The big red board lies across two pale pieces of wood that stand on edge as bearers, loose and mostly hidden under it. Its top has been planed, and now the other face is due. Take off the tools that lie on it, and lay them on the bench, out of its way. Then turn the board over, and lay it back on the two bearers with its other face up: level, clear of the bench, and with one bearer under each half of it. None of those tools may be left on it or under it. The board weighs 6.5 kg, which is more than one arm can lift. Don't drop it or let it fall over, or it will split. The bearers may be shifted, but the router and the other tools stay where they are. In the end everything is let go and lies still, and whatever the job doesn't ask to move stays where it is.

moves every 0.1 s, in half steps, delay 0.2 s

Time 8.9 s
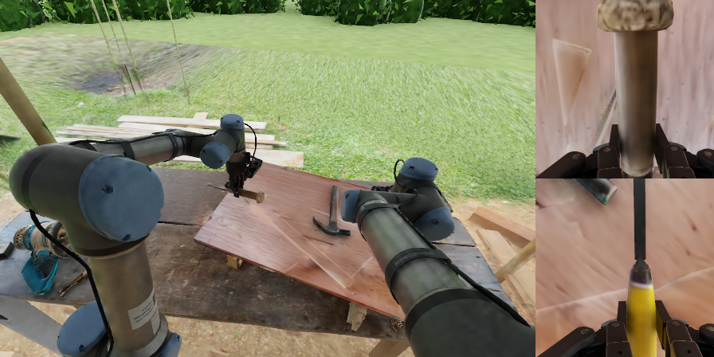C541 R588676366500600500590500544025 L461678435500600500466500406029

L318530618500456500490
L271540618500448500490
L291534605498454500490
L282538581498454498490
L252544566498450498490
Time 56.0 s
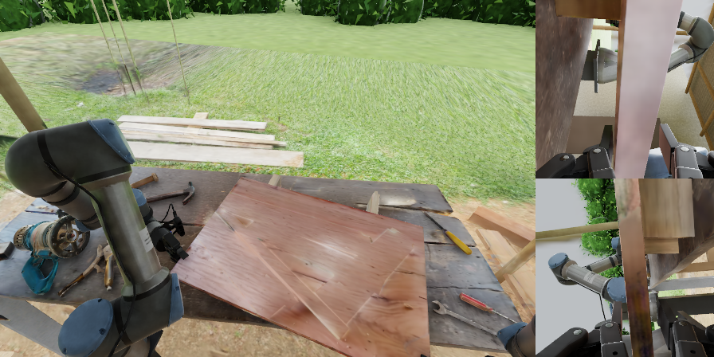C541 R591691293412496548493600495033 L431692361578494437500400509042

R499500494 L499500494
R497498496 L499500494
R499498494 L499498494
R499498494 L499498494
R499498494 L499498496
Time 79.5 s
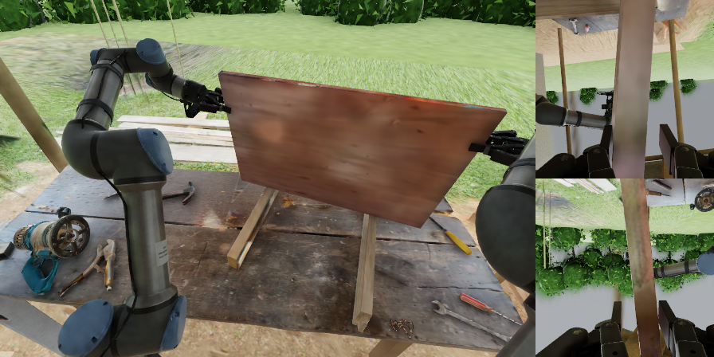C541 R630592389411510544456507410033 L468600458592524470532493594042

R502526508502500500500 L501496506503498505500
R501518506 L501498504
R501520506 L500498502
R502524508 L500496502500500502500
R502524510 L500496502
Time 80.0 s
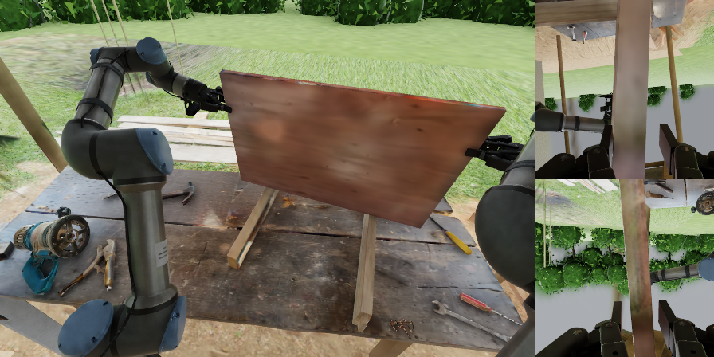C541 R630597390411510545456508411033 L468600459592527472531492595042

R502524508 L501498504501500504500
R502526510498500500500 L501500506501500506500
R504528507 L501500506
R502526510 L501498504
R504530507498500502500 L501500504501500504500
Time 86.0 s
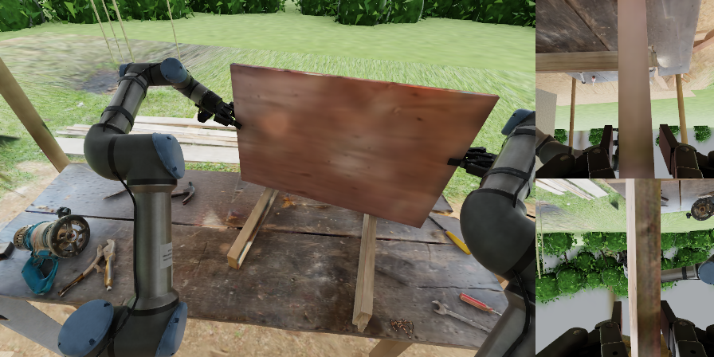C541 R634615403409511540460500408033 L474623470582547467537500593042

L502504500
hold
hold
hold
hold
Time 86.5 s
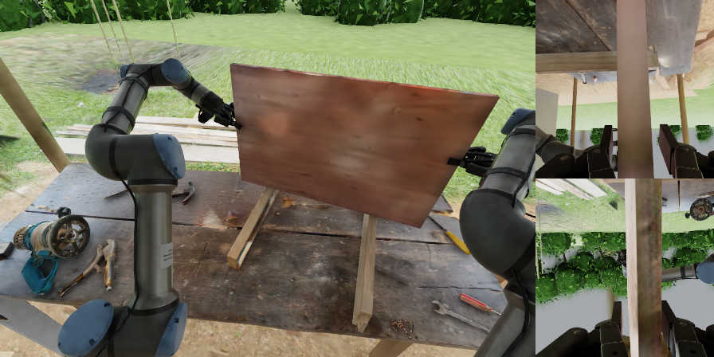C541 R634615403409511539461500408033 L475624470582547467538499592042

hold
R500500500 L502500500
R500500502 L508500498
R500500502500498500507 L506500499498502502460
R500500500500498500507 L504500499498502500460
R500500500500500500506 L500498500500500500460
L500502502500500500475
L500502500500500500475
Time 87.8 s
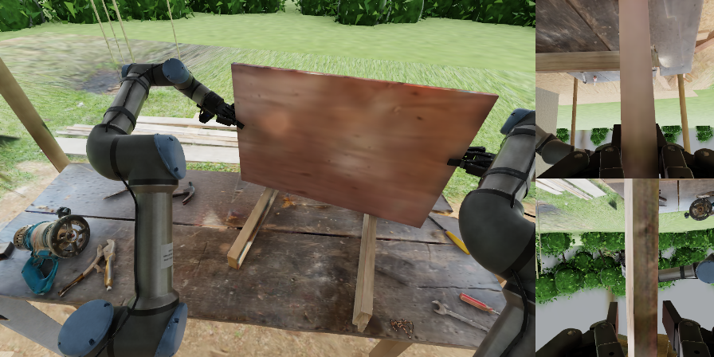C541 R634615404408511539461500408040 L475624470582547466538500592026

R502500500 L502498498
R504502497 L504494497500500502490
R505502497 L505490497
R506506499500500502500 L507486496501502504490
R506506501 L507484496
R506508501501500504500 L510482498
R506508499 L507484496502500502490
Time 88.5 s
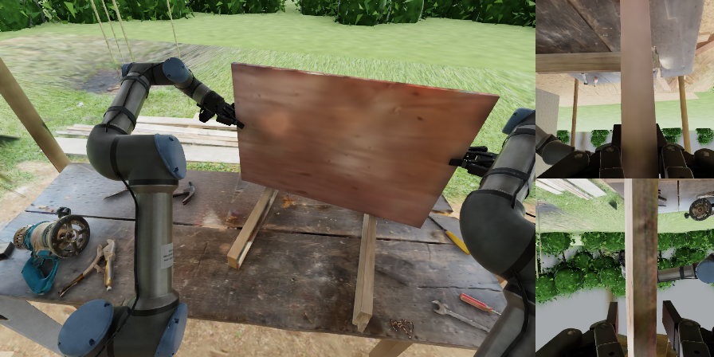C541 R635615403408510539461501408040 L476623469581548466539501592026

R506508499 L510482498
R506508499 L507484496
R504510501 L509480494
R504512501500498502500 L507484494
R505512503 L507484493500498500490
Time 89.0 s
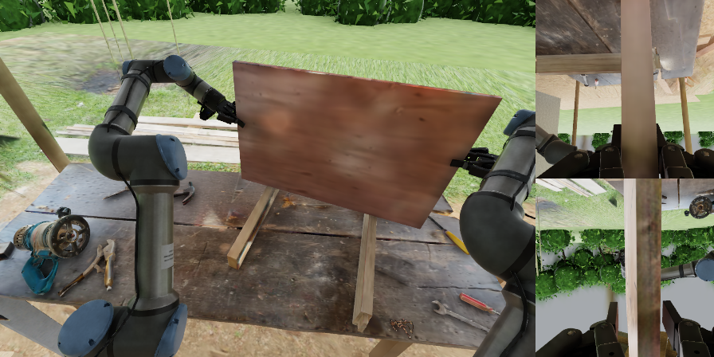C541 R636615402408509539461501408040 L476622469580549466539501592026

R503514504 L504484491
R501516504 L504484489
R501518504 L502486489502498500490
R500514502500498500500 L502486489
R501514504 L502486489
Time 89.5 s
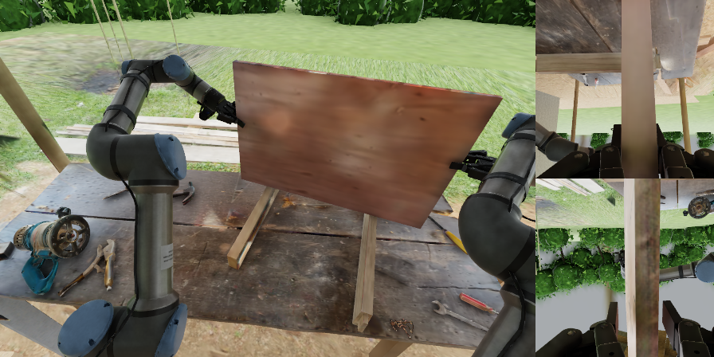C541 R636618403408508538462501408040 L476622468580549466538501592026

R501518504500496498500 L502486489502498500490
R501524506 L501486485
R501526506 L501486485502496500490
R501530506498498500500 L501486484
R499530506498496498500 L499486484502496500490
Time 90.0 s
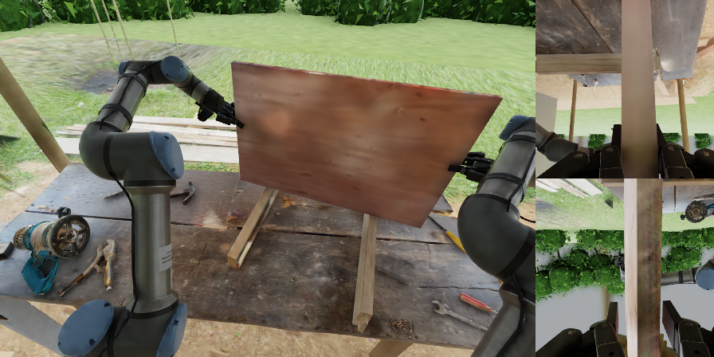C541 R637621403407509536464501407040 L476621466580550468537501593026

R501536506 L498486482502496500490
R502538508498496498500 L498486480502494500490
R501530506 L501486485
R501530506498496500500 L501486485
R501532506498496500500 L501486485502496498490
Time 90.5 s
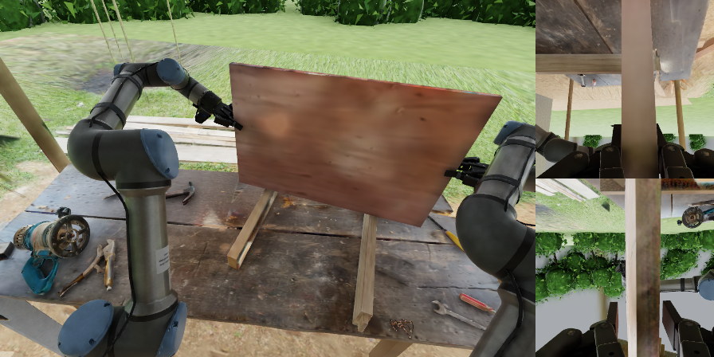C541 R637627404407511534466501406040 L474621462581550470534501594026

R502536508 L498486480
R500536508498496498500 L500486480502494500490
R500538508498496498500 L498486482
R501538506498494498500 L498486480502496500490
R501538506 L498486482502496500490
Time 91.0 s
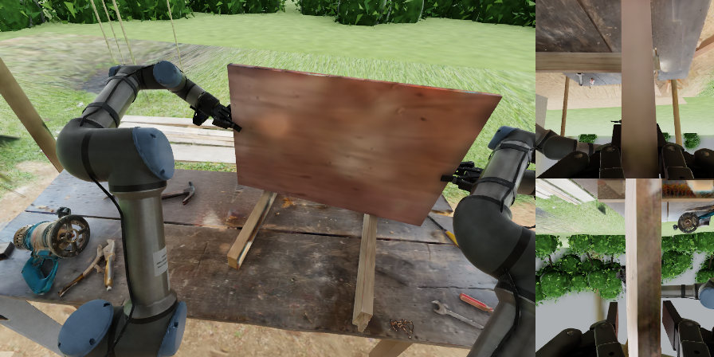C541 R637634405406512531469501405040 L473621459582550473531501595026

R502538508498496498500 L498486480
R500536508500496498500 L500486482502494500490
R502536508 L500486482
R501538506500496500500 L500486482502494498490
R501538506498496498500 L500486482
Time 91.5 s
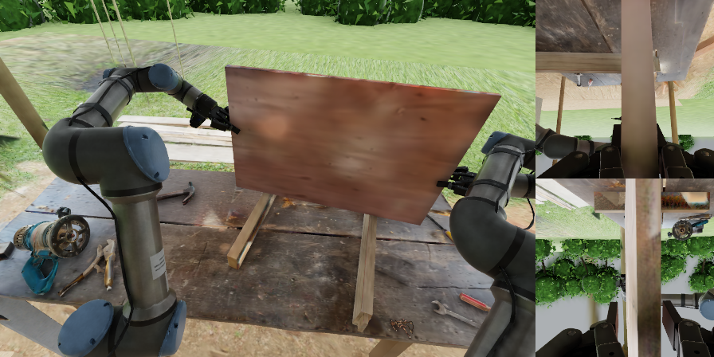C541 R637641406405514528472501404040 L472621455583550475528501596026

R499538506498494498500 L498488480500496500490
R500538508 L500486482502496500490
R500538508498496500500 L498488480
R499534506500496498500 L500488482502496500490
R501532506 L501486485
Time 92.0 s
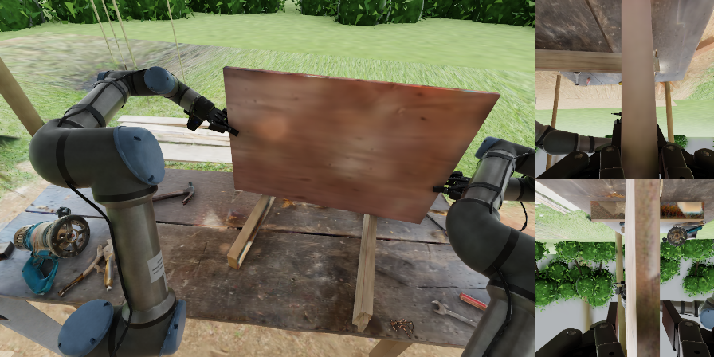C541 R638648408404515525474501403040 L471621450583550478525501597026

R501530506500496498500 L501488485502496500490
R501528506 L502488487
R499520504 L500488490
R499518504 L503486493502498498490
R499520504498498500500 L502488491
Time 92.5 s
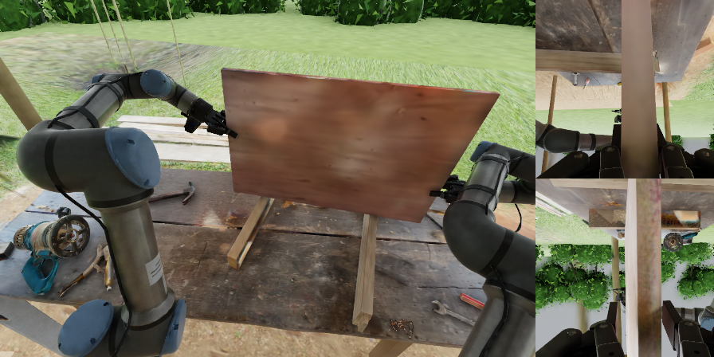C541 R638653409404517523477501403040 L471621448584551479524501597026

R499520504 L502488491502496500490
R499520504 L502488491
R498518502498498500500 L502488491
R498514502 L501492494
R498512502498498498500 L499494496502498498490
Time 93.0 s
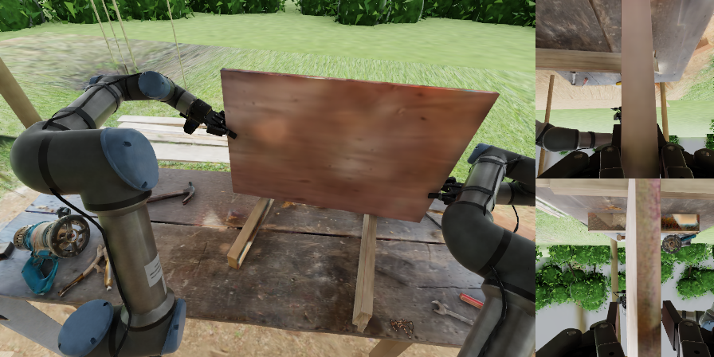C541 R638656409404517522478501402040 L470621446584551481522501598026

R499510504 L499496496
R496510503 L499494496
R496502503 L502492498
R496502501500500498500 L500494500502500498490
R498498502 L500494500
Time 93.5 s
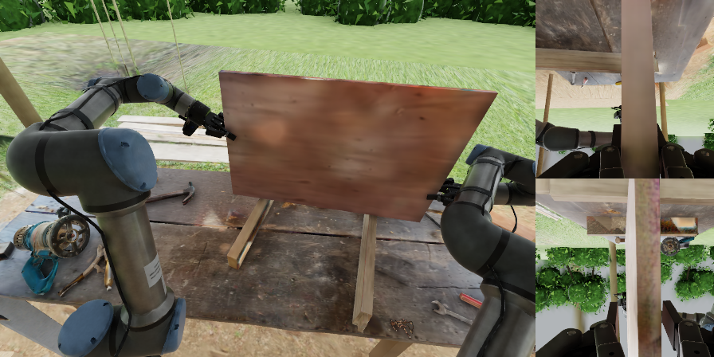C541 R638658409404518521479500402040 L469622445585550481521501598026

R498498500 L500494500
R498498502 L500496502
R498502500 L500496502500500498490
R498502500 L500496502
R498502500 L500496502
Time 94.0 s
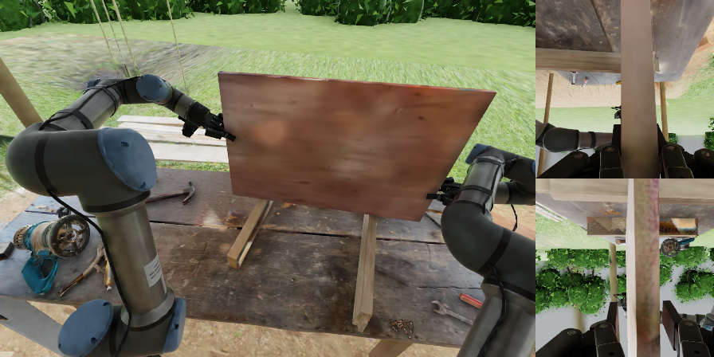C541 R637657410404519521479500402040 L469622445585550481521501598026

R498498502500500498500 L501496504502498498490
R498496500 L501498504
R498494500 L499498504
R498496498 L498498500
L498500500502500498490
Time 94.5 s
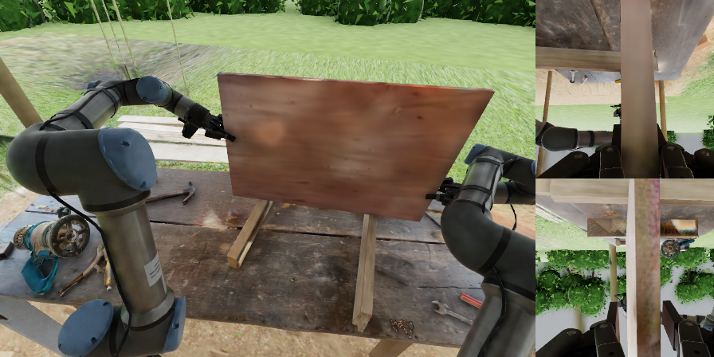C541 R637658410404519521479500402040 L469623445586548481521501598026

hold
hold
hold
hold
R500500500500500498460 L498500500500500500523
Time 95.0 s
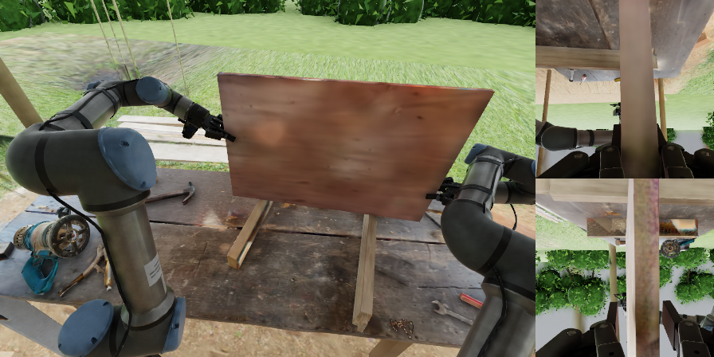C541 R637657410404519521479500402040 L469623445586547482521500598026

R500500500500500498460 L498500500500500500523
R500500500500500498461 L498498500500500500523
R500500500500500500477 L498498500500500500514
R500500502500500500481
R500500502500500500481
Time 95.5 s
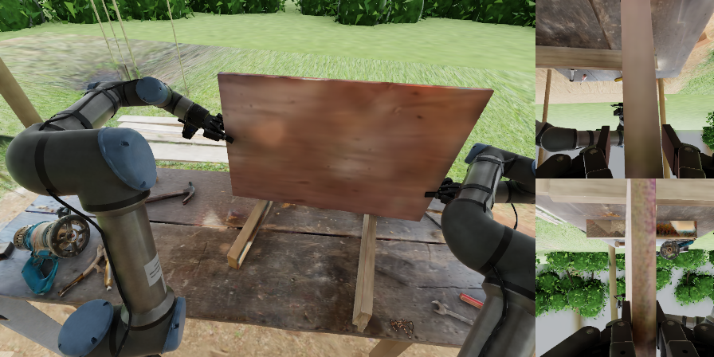C541 R637657409404520521479500402019 L469623445586547482521500598049

R500500502500500500481
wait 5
R498494500 L498500500
R498490500500500498490 L496502501
R498486500 L494502501
R496484499499500496490 L494504501498500498500
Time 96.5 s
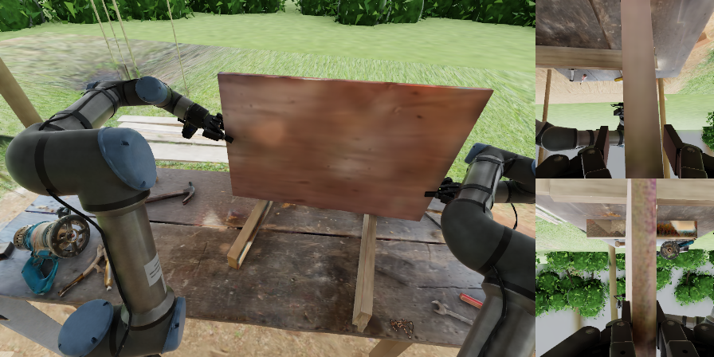C541 R637657410404520521479500402019 L468623445586547482521500598048

R495480497 L494502501
R495480497499500496490 L494502501499500496500
R498482498
R497484496 L498502500
R497486496 L498504500
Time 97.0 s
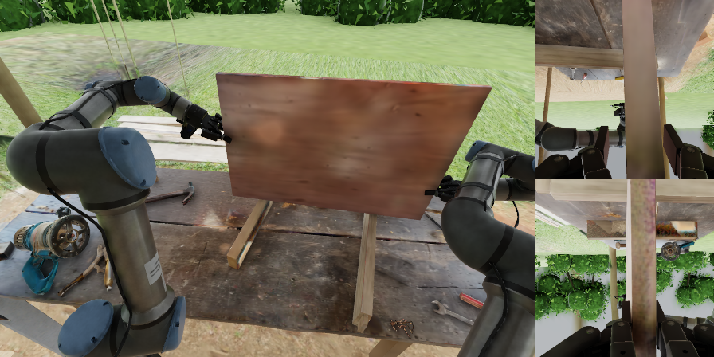C541 R636655410405522521479500402019 L467623446587546481521500598048

R497486495 L498504500
R497488495502500498490 L498504500
R498490492 L500504500500502498500
R498492490 L500506500
R498492488 L500504502
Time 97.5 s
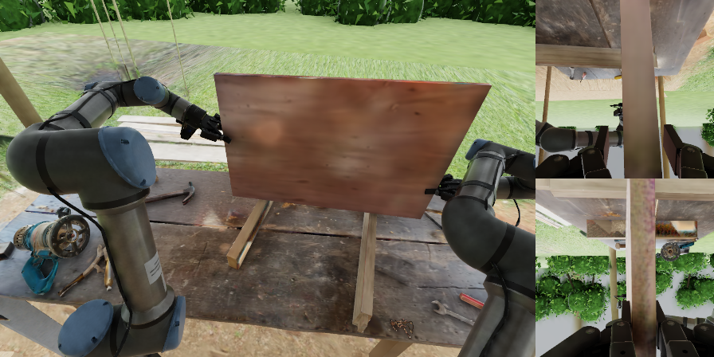C541 R636654410405523521479500402019 L466624446587545481521500598048

R497492486500502498490 L500502502500502500500
R497492486 L500504502
R497492486 L502506502
R499490486500502500490 L502506502500502500500
R498490482500504500490 L502508502
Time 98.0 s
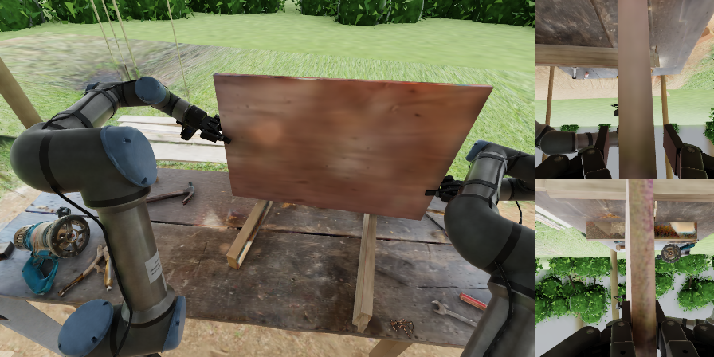C541 R635654408405524522478500403019 L466625446587545480522500597048

R496490480 L502506502500504500500
R496492478502504500490 L502508502
R496492478502504498490 L503510504500506500500
R494492473502506498490 L503512504
R492490471500506498490 L503512504500506500500
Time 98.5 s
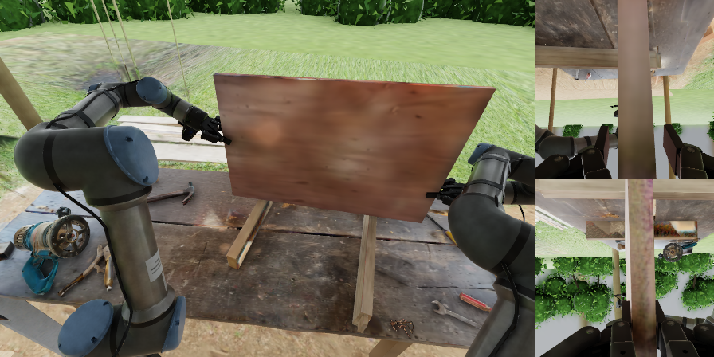C541 R634654404406523524475500403019 L466626447587545478524500597048

R491490467500506500490 L503514504500506500500
R491492467500506500490 L503514504500508500500
R492492469 L505514503500506500500
R492492469502506500490 L505512503500506500500
R492492469502506500490 L505514503500506500500
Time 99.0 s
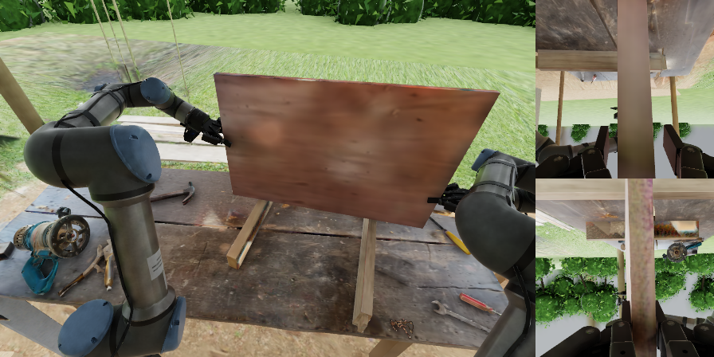C541 R632654397407524528471500404019 L467629448586545474529500596048

R489492466502508498490 L503514505500508500500
R489492467500506498490 L503514504500506500500
R493492475 L503510504
R493494477500504500490 L502512502500504500500
R493494473502506500490 L503514504500506500500
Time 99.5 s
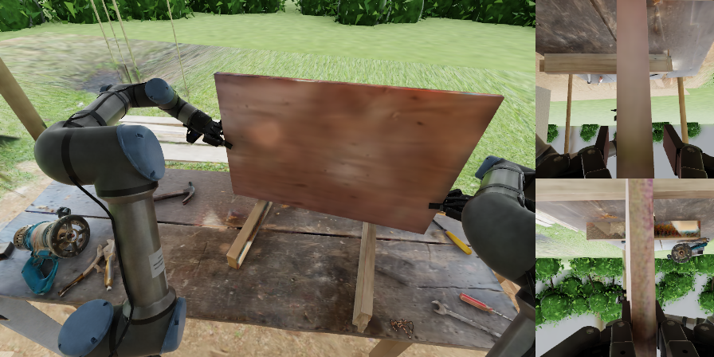C541 R630653391408524532467500406019 L467632449584545470533500594048

R487492466502508500490 L503516504500508500500
R487492468502506500490 L505514503500508500500
R487492468500506498490 L505514503500508500500
R489494467500506498490 L505514505500506500500
R487494466500508498490 L503514505500506500500
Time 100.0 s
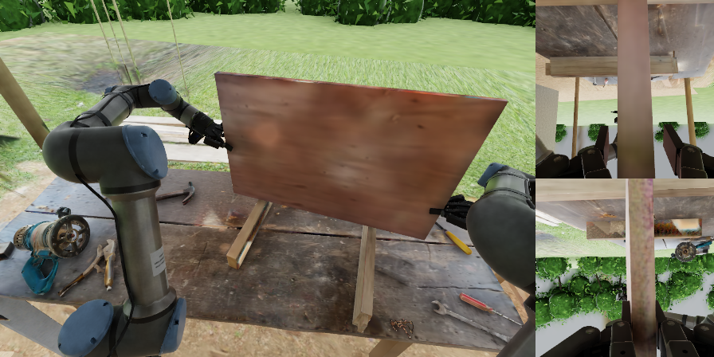C541 R628653385410524537463501407019 L468635449583544466538500593048

R487494468500506500490 L505516505500506500500
R487494468500506500490 L505516503500508500500
R488494470500506500490 L505516503500506500500
R485494468502508500490 L503514504500506500500
R485492468502508500490 L503514504500506500500
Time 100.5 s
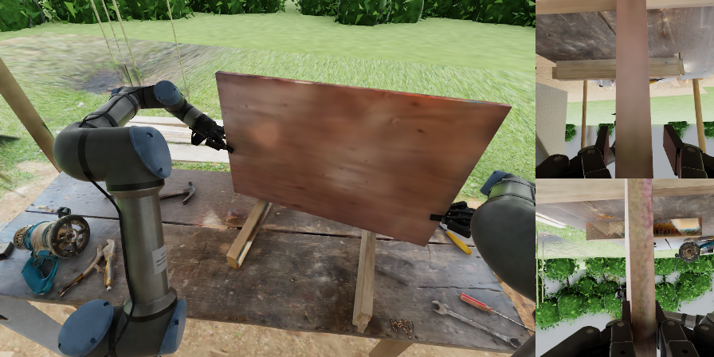C541 R625653378412524541458500409019 L468639451581544462542500591048

R485494468502506500490 L505514503500508500500
R485494468500506498490 L505516503500508500500
R486496470500506498490 L505516505500506500500
R484494471500506498490 L505514505500506500500
R484494471502506500490 L505514503500506498500
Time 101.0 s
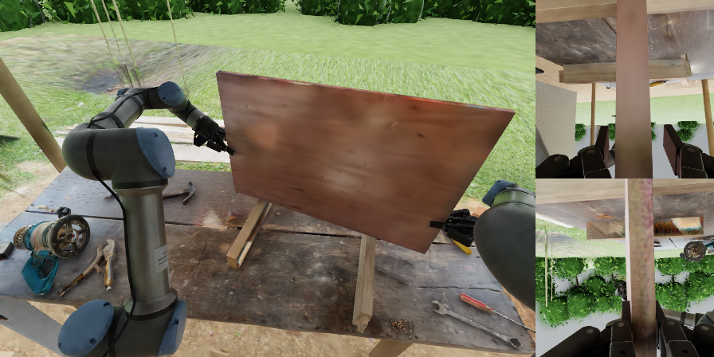C541 R621652371414524545453500412019 L469642452579544458547500588048

R483494469500506500490 L505514503500508498500
R483496469500508500490 L505516503500506500500
R484496471500508500490 L505514505500506500500
R484496471502508500490 L505516503500506500500
R484494471502506498490 L505516503500508500500
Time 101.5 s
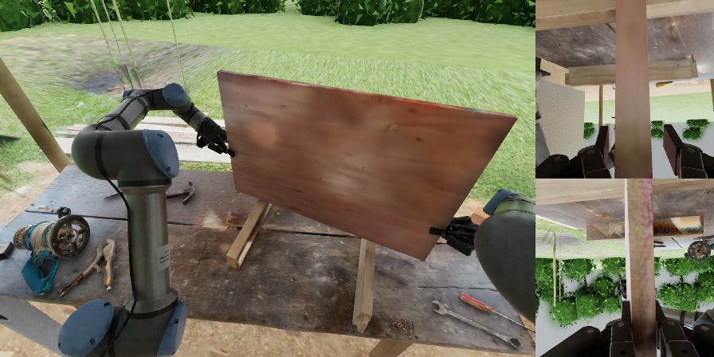C541 R618652365417524550449500414019 L469645452577544454551500586048

R482496471500506498490 L505516503500508500500
R482496471500506498490 L505514503500506500500
R482496471500506500490 L505514503500506500500
R482496471502506500490 L505514503500506500500
R482496471500506500490 L505516505500508500500
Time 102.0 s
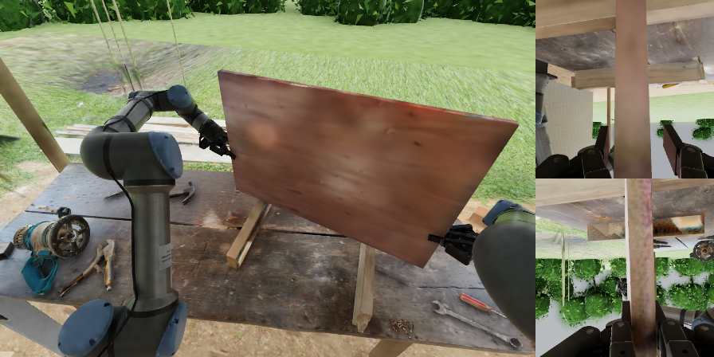C541 R614652359419525553445501416019 L470649453575543450555500584048

R482496473500508500490 L505516503500506500500
R482496473500508500490 L507514503500506500500
R480496473502508500490 L505514503500506500500
R480496471502506498490 L505514503500508500500
R480496473500506498490 L505516503500508500500
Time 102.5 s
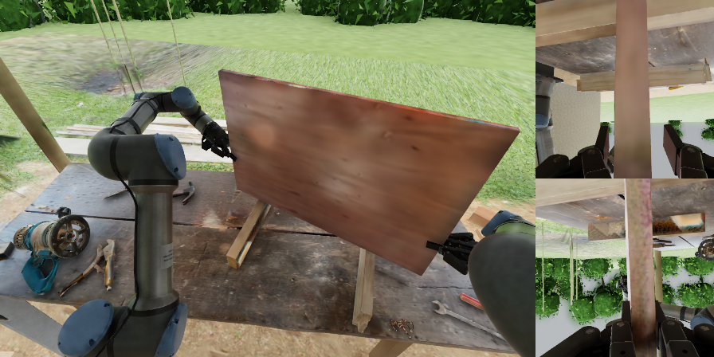C541 R610652353422524558441500420019 L471652454573543447559500581048

R480496473500506498490 L507514503500506500500
R480498473500506500490 L507516503500506500500
R478498474502506500490 L505514503500506500500
R480498473500506500490 L505514503500508500500
R478496474500508500490 L505514503500506500500
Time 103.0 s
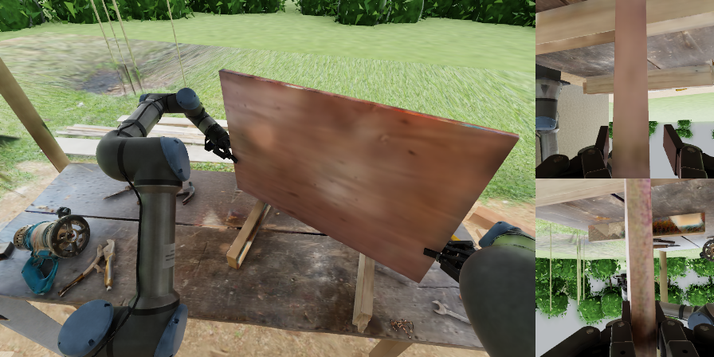C541 R605652347425525561437501422019 L472655455570543443563500578048

R478496474500508500490 L507516503500506500500
R478496474502508500490 L507516503500506500500
R479498476502506498490 L507514503500508500500
R479498476500506498490 L505514503500508500500
R479498476500506498490 L505514503500506500500
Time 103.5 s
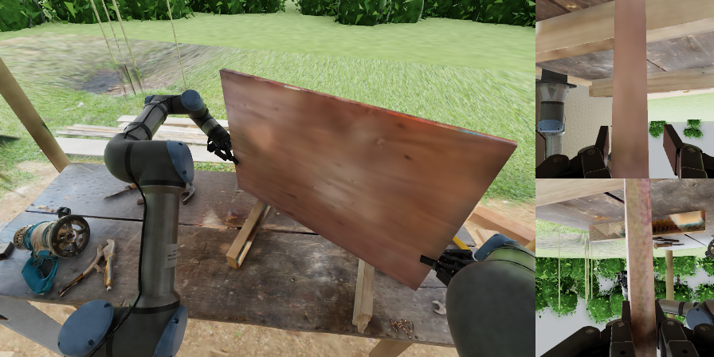C541 R600651341428524565433501426019 L472658456567543440567500574048

R479498476500508500490 L507516503500506500500
R477498476502508500490 L506514501500506500500
R477496476500508500490 L506514501500508500500
R479496476 L504514501500506500500
R479498478500506500490 L507514503500506498500
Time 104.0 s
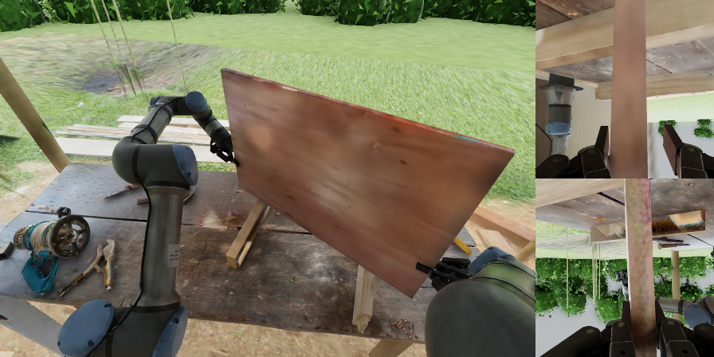C541 R595651336432525569429501429019 L473661457564543437570500571048

R480500480 L505514503
R482500483502506500490 L505512503500506500500
R487498486 L504510501
R487498486500506500490 L504508501500506500500
R487496488 L504508499
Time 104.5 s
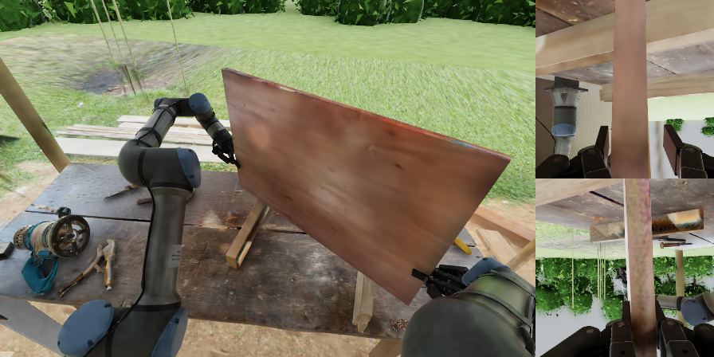C541 R591651332434525571427501432018 L474664457562543434573500568048

R487498488 L504508501
R490498490502502498490 L504508499500502500500
R490500490 L504506501
R494502491502504500490 L504504499500504502500
R497506495 L504502499
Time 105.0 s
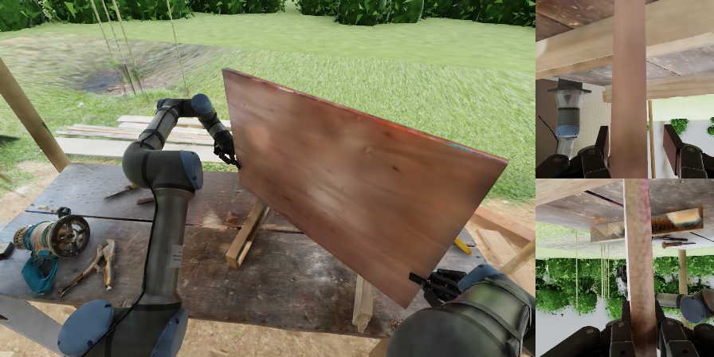C541 R588651330436525572426501433019 L474666458561543433574500567048

R499508494 L504502497
R499506496 L504502497
R499504496
R500506498 L502496500502500502500
R502506498 L502496500
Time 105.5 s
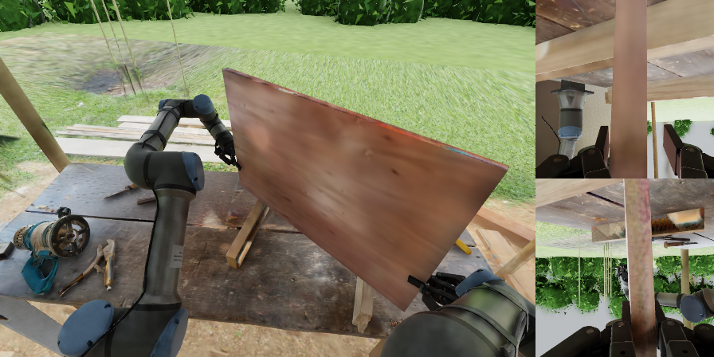C541 R588652329436524573425501434019 L475666457559543432575500566048

R502508498 L502496498
R502506498502500502490
R502506498
R502506498
R502504500 L500498500502500500500
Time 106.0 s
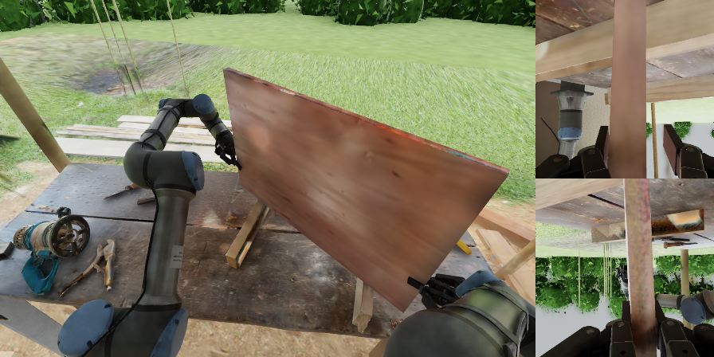C541 R588654328436523573425501434019 L475666457559544432575500566048

R502504500
R502504500 L502498500
R502506498 L502500500502500502500
R502506498
R502506498 L500500498
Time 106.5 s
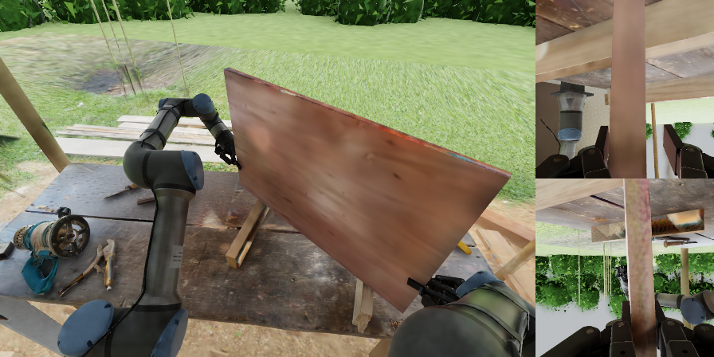C541 R588654328436523573425501434019 L475666457559545433575500566048

R502506498502500502490 L500498498
R500506498
hold
hold
hold
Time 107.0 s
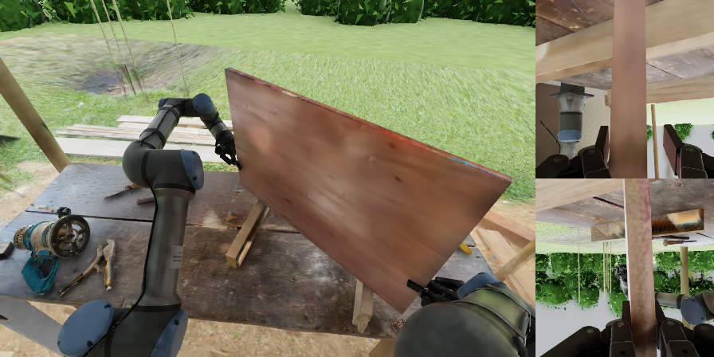C541 R588655328436522574425501434019 L475666457559545433575499566048

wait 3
R505500503 L494500501500498502500
R510500508 L488498502503498504500
R510500508500500500539 L488498502502498502460
R505500505500500498539 L495498503502498500460
R500500500500500500539 L498500500500500500460
R498502498498500500529 L500500500500500500469
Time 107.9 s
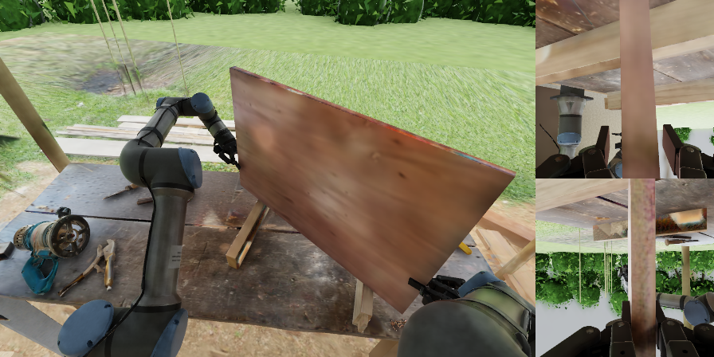C541 R590655329436521574424502435028 L474665457559547434575499567031

R497504496498500500517 L500500500500500500474
R500504498 L502500502500498500474
R497502496 L502500502500498500474
hold
hold
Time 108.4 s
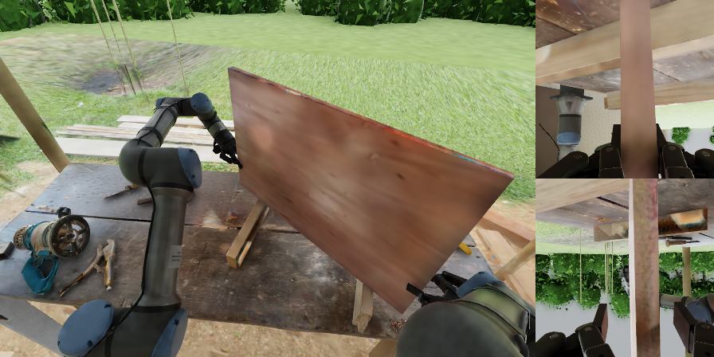C541 R590655329436522574424501435058 L474665457559547435574500567027

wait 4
R502502500 L502496500
R502502498502500502500 L502492500
L502488500502500502490
R502500500 L502484500
R504502499 L504482497
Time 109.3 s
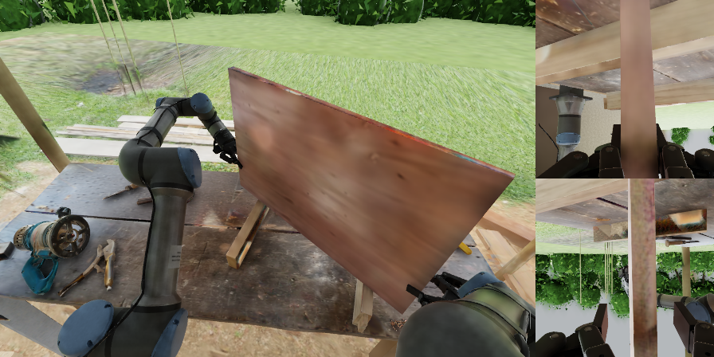C541 R589656328436521574424501434058 L474665457559547435574500567027

R504502499502500502500 L504478497
R504502497 L501480496502500502490
L502480498
R502498500 L501486496
R502498500 L501486496
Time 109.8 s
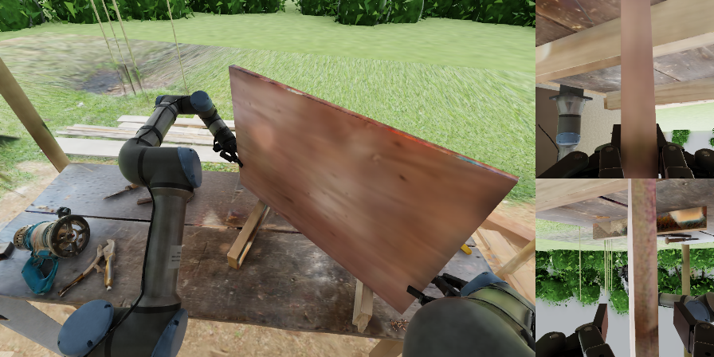C541 R590656328436520574424501435058 L474663457559549435574500567027

R502496500500498502500 L497490495
R502494500 L497488495
R502492500 L494490493500498502490
R500490500 L494490493
R500488500500498500500 L494490491
